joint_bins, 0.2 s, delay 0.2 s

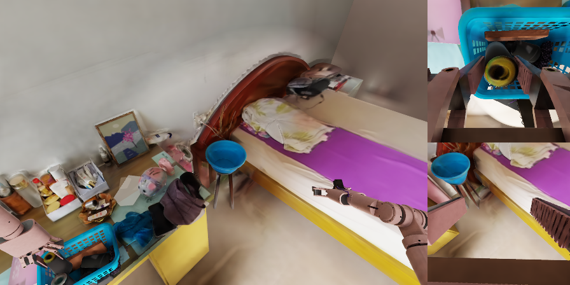R joints -101 83 116 -96 31 45 -15, 577 -459 143, 73 0 -68, 0 -100 0, 81. L joints -66 -50 102 -133 -36 89 -80, 303 520 168, -1 -1 -100, 54 -84 0, 40. Torso joints 270. Base. Camera 58 -1 869, 75 0 -66, -1 -100 -1

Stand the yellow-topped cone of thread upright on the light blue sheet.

128 128 128 128 128 128 128 255 161 134 71 119 100 130 178 0 128 128 128 128
